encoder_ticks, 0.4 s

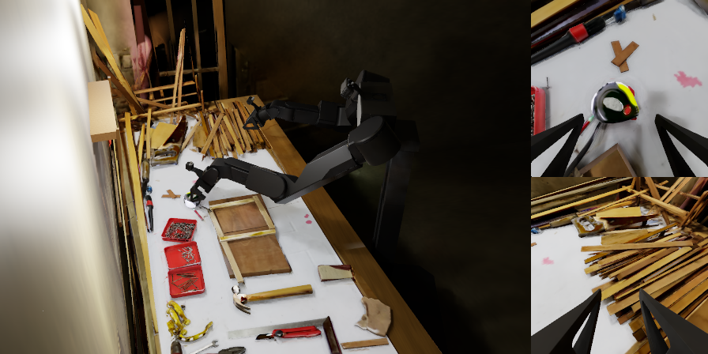R joints -17 41 10 -90 -41 -12 45, 528 -419 146, 81 -7 -58, -8 -100 0, 53. L joints 52 4 -46 40 36 21 -49, 653 10 53, 55 -11 -83, -18 -98 1, 99. Camera 153 1562 1228, 12 -82 -56, -99 -14 0
1858,2516,2162,1028,1585,1910,2564,53,2639,2095,1522,2501,2453,2283,1485,99

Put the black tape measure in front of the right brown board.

1858,2516,2162,1028,1585,1910,2564,53,2687,2150,1537,2295,2474,2219,1580,58
